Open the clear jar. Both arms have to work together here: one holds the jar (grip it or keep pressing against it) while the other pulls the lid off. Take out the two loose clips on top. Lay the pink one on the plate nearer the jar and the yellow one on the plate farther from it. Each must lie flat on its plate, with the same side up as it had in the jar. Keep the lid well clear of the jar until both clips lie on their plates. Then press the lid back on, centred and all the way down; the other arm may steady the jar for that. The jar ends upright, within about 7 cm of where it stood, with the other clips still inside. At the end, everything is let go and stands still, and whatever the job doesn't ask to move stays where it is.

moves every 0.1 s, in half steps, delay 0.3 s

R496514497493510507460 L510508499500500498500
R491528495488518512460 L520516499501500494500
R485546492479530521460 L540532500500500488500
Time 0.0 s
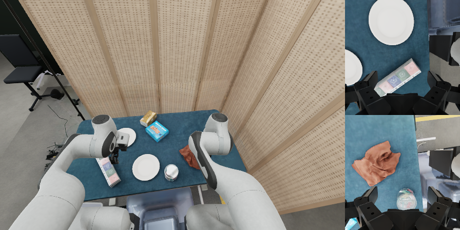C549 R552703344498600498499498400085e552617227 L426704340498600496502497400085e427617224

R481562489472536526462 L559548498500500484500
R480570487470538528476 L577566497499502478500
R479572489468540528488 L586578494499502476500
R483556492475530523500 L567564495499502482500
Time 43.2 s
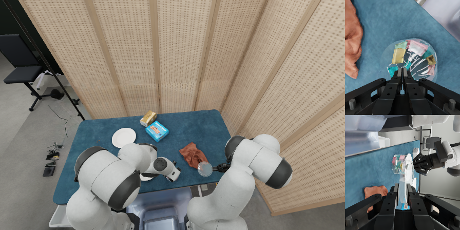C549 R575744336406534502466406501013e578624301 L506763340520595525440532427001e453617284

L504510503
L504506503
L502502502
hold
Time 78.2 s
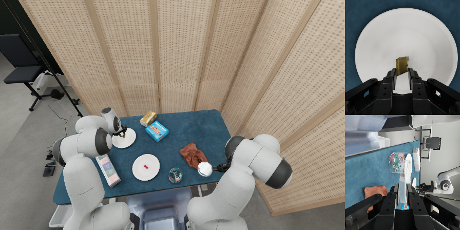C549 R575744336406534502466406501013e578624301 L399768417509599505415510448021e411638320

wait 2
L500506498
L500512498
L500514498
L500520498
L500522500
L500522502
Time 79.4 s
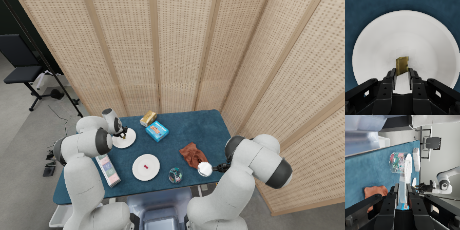C549 R575744336406534502466406501013e578624301 L400771416509600504415510448021e411639321

L499508510504498501514
L499506510504498501513
L499504510504498501513
L499504510504498501507
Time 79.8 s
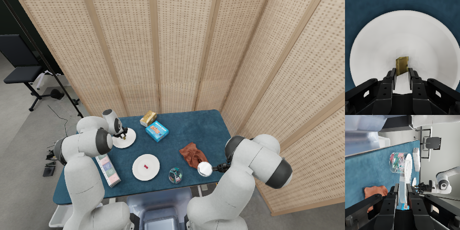C549 R575744336406534502466406501013e578624301 L400772415509600504415510448021e411640321

L499506508
L499504504
L500504502
hold
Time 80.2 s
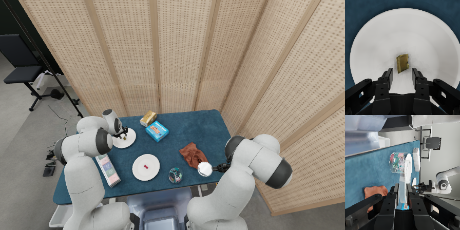C549 R575744336406534502466406501013e578624301 L400773416509599505415510448034e411640321

hold
hold
hold
hold
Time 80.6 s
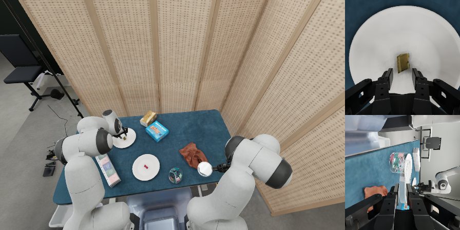C549 R575744336406534502466406501013e578624301 L400773417509599506416511447034e411640322

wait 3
R484502500 L500482498
R468502497 L502464498
R438504495 L510440489
R410504493 L519418478
R402504496501502496490 L525412469496500501500
R393502499503506494490 L542412449
R391496501505508493490 L556420431493500503500
R389490500505510493490 L566426416493498503500
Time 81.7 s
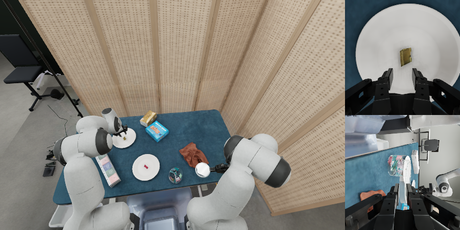C549 R570745334405532499468405501012e576624301 L400768419509599507415511448034e411638320

R413488500505510493490 L553444423493498503500
R413488500503510492490 L556458415493496503500
R413492502503510492490 L559468409493496503500
R403496502501510492490 L568476403493496503500
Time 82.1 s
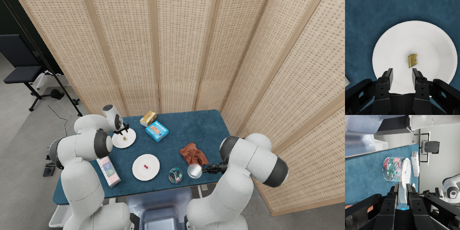C549 R556747334406533498467406500012e572621300 L406757415508599507415511449034e415631314

R417496500501510492490 L556480417495498503500
R421496499499508494490 L560480418497498506516
R427498500499510494490 L560482418499498506516
R429500502499510494490 L567482413499496506515
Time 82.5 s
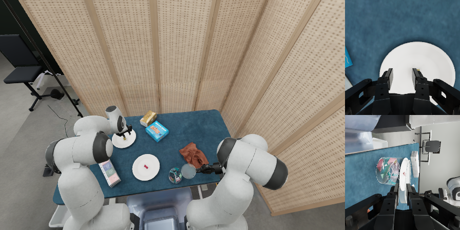C549 R544748333406534498466406499012e568618297 L416754405508600504415509448034e419625307

R441498500499510492490 L553484423499498506500
R443500500499508492490 L556484421499498506500
R443500500501510492490 L556482417501498506500
R439502501501510494490 L563484412501498508500
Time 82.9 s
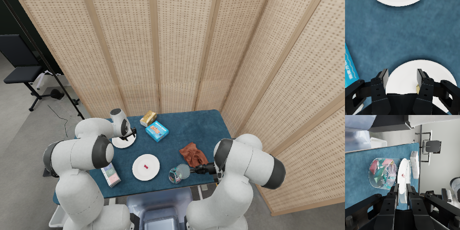C549 R536749333406534499466406499012e565618296 L424753399508600503415509448050e422621302

R450500499501508494490 L551484422501498506500
R454502498501508494490 L552484420501498508500
R460502498501508492490 L552482418501498508500
R460504498501508492490 L559484413499498508500
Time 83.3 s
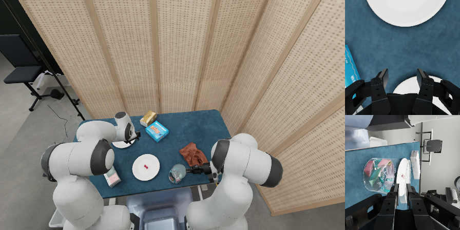C549 R530750334406535499465406500012e563617296 L433752391508600503415508448050e425618297

R466502497501508492490 L547484424501500508500
R474498496503508494490 L549484422501500508500
R482496497503508494490 L550484420501500508500
R488496498503508494490 L557486413501500508500
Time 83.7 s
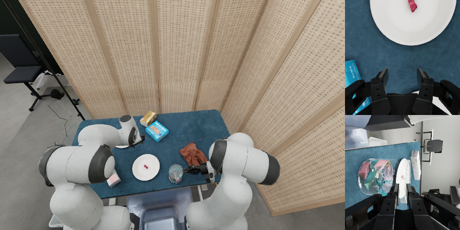C549 R525751334406535499465406500012e561617297 L442751382507600502415507447050e428615291

R490496499503508494490 L543486425501500508500
R490496499503508494490 L545486424503498508500
R490494497503506494490 L547486422503498508500
R490490497 L554486415503498508500
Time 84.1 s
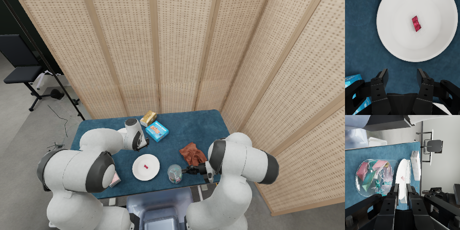C549 R523751334406535499465406501012e561617296 L451750374506600501415506448050e430613286

R494490499 L543488427503498507500
R498492502 L543486425503498507500
L543486423503498507500
R502502502 L552488416501498506500
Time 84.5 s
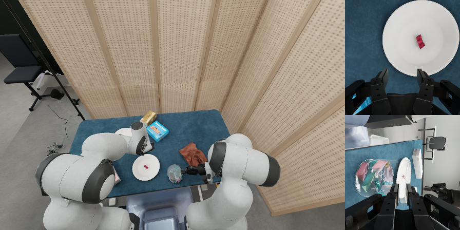C549 R522751333407538502462407500012e560616294 L460749366505600500415504448050e432612281

R502506502 L541488427501498506500
R502506502 L543488423501498506500
R502506502 L545488422501496506500
R502506502 L551488414501496506500
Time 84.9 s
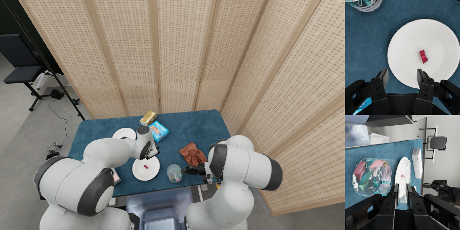C549 R522750333408538503462408499012e559615291 L469749359504600500414503448050e434611276

R502506502 L537488424501496506500
R502506502 L532488428501498506500
R502506502 L524490433501496506500
R502506502 L521490436499496506500
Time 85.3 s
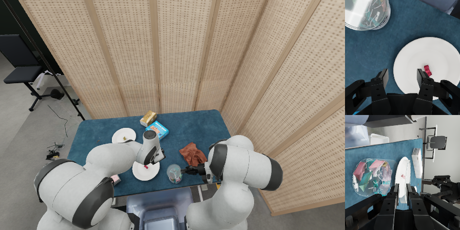C549 R522750333408538503462408500012e559615291 L480748349503600500414503449050e436610271

R502506502 L517492440499496506500
R502504502 L512492445499496506500
R502504502 L505492452501496506500
R501502504 L498496457501496506500
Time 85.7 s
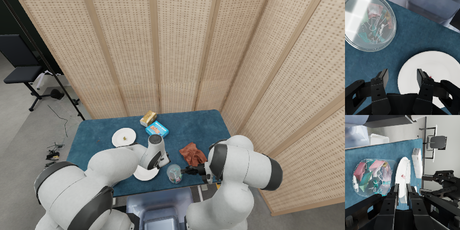C549 R522750333408538503462408501012e560615292 L486747343503600500414503449050e437610268

L493498461501496508500
L493502463499496508500
L493502463501498508500
R498496498 L493504465501498508500
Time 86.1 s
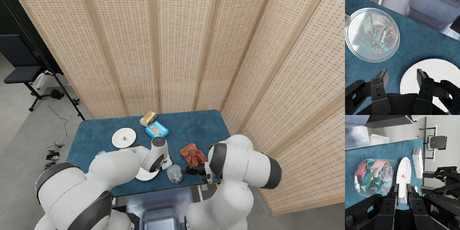C549 R522751333408538502462408501012e560615293 L490747341503600500414503448050e437610266

R498496498 L491504466501498506500
R498496498 L486502472501498506500
R498496498 L483502475501498506500
R498496498 L483500479501496506500
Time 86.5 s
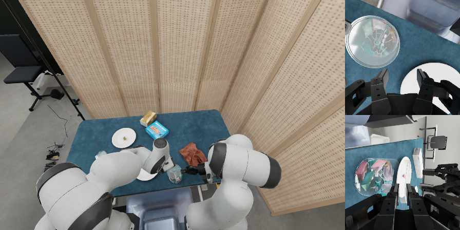C549 R522751334408538502462408501012e560615293 L491747338503600500414502448050e438610266

R498496498 L483500479501496506500
L483500479501496506500
L484500482501498506500
L486496486
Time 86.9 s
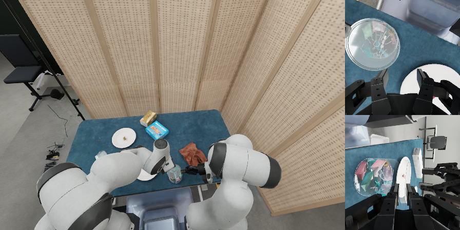C549 R522751334408538502462408501012e560615293 L492748337502600500415502448050e438610266

L489494492
L492494499
L495496503
L499500504
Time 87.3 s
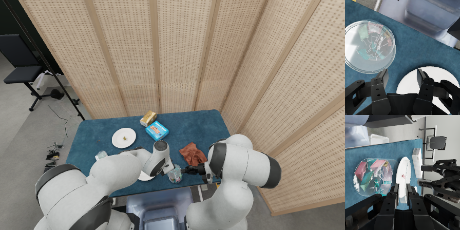C549 R522751334407538502462407501012e560615293 L490748335500600500415500447050e438610264

L499502504
L502504502
L502504502
L502504502
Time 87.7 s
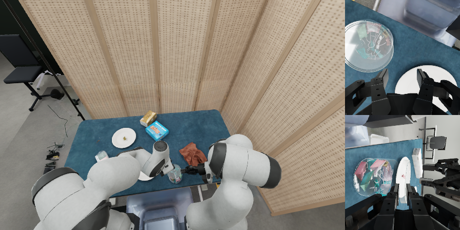C549 R522751334407538502462407501012e560615293 L490747335500600501415500447050e437610262

L502504502
L502504502
L502504502
L502504502
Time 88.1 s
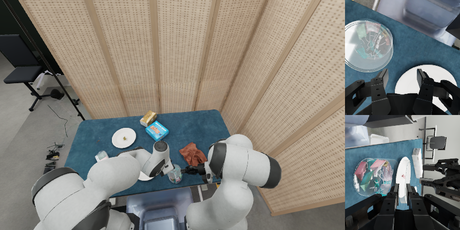C549 R522751334407538502462407500012e560615293 L489747335499600501415500447050e437610262

R503508496 L502504502
R505516495 L502504502
R505518493 L502504502
R505524495 L502504502
R507530495 L503502505
R508530497 L503500505
R512532500 L503498507
R518532503 L503498507
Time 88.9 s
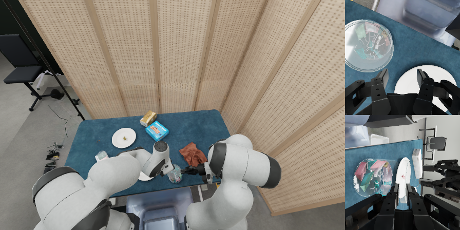C549 R522751333407538502462407499012e560616294 L489748334499600500415499447050e437610263

R523528505 L501498504
R529526508
R527522510
R525520510
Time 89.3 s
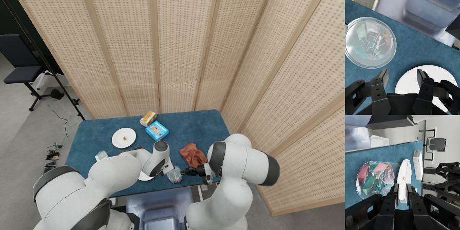C549 R522753331407538501462407499012e560616295 L490748335499600500415500447050e437610263

R519520509
R517518508
R515518506
R515518506
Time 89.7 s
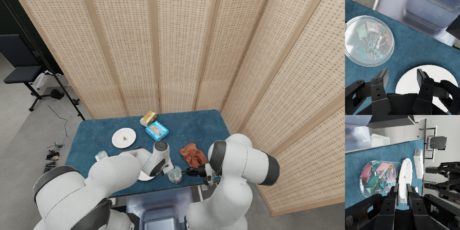C549 R523753332407538503462407500012e561617296 L490748335500600500415500447050e437610263

R515518506
R512514504
R506508501
hold
R498496498
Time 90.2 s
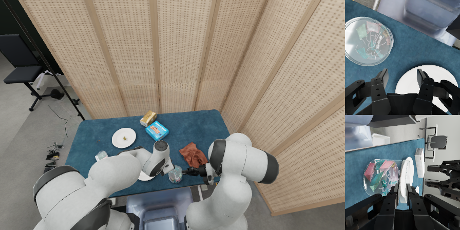C549 R525755333408538503462408500012e561618298 L490748335500600500415500447050e437610263

R498494498
R498494498
R498494498
R498494498
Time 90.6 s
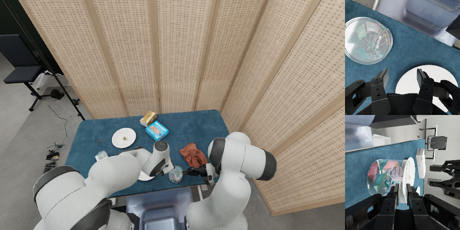C549 R525757333407538502462407501012e562619300 L490748335500600500415500447050e437610263

R498494500
R498494500
R498494500
R498494500
R500494500500502500514
R500494500500502500514
R508490499500502500514
R514488498500502500506
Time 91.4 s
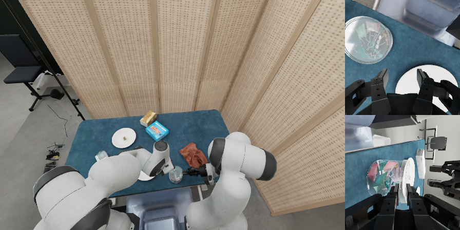C549 R525757333407538502462407501012e562619300 L490748335500600500415500447050e437610263

R521486497 L518500499
R525486497 L537498497
R533480499 L567498497
R540476500 L594498495
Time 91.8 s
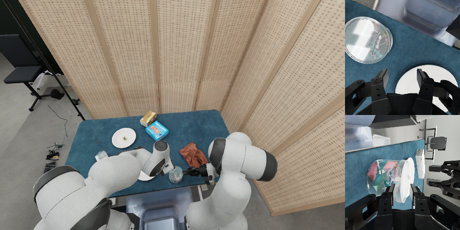C549 R526756333407538502462407500026e562619299 L490748335499600500415500447050e437610263

R544472502 L604498494
R552468505 L600510494
R554468506 L584518494
R551470507 L570522494
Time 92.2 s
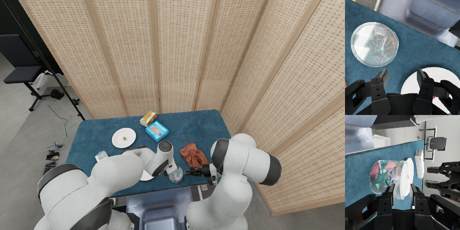C549 R531754332407537502463407499026e563618297 L496747335499600502415500448050e439610265

R543474508 L557522494
R533480507 L547518495
R527484508496500499540 L537518495
R521486507496500499540 L531518494
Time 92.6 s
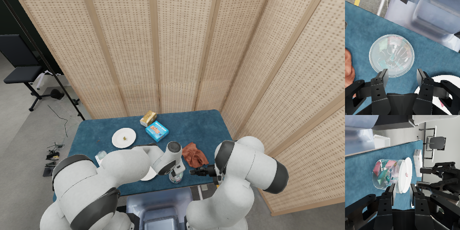C549 R539749331407537503463407499026e565616293 L507748335499600501415500448050e441611272

R521488507496500499540 L525518493
R521488507496500499540 L525518493
R522488505496500499535 L525518495
R522488505496500499524 L527518496
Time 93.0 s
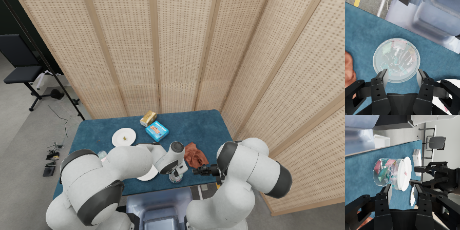C549 R543747331407537503463407499050e566615290 L510751335498600500415498448050e443613278

R517490506496500499512 L525514497
R511494508 L523510497
R507496507 L522506499
R505498507 L520502499
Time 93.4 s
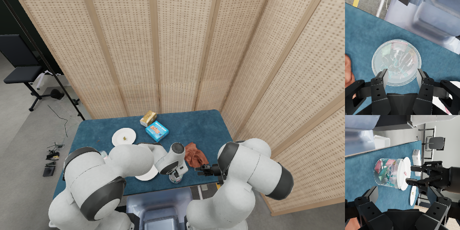C549 R545745331407537503463407499085e567615290 L510753334498600500415498448050e443613280

R503498507 L520502499
R503498507 L518502499
R503498507 L516502498
R501500504 L510502499
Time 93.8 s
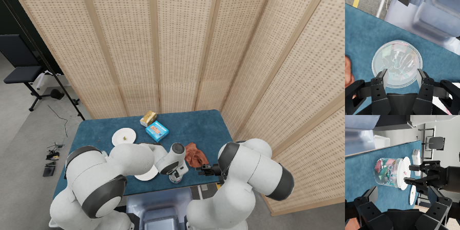C549 R546745331407537503463407499085e567615289 L511754334498600499415498448050e444614281

L504502501
hold
hold
hold
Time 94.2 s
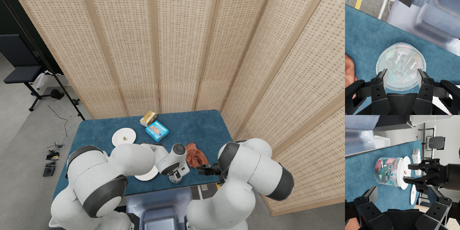C549 R546745332407537502463407501085e567615289 L513754334499600500415500447050e444614281

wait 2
L502508500
L504516499
L504516499
L505520497
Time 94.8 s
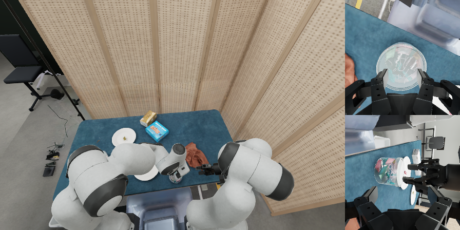C549 R546745332407537502463407501085e567615289 L513754334499600500415500447050e444614282

L504520499
L504520501
L502522500
L502522500
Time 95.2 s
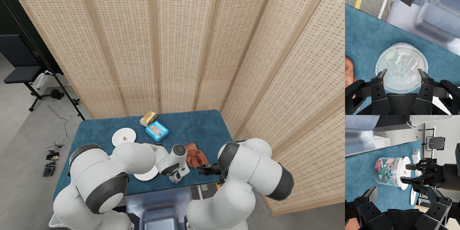C549 R546745332407537502463407501085e567615289 L513756334499600501415500447050e445615284

L502522500
L502516500
L502512500
L502512500
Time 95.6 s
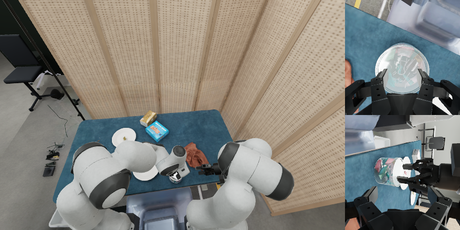C549 R546745332407537502463407501085e567615289 L513759334499600501415500447050e446616286

L502512500
L502512500
L502512498
L502512498
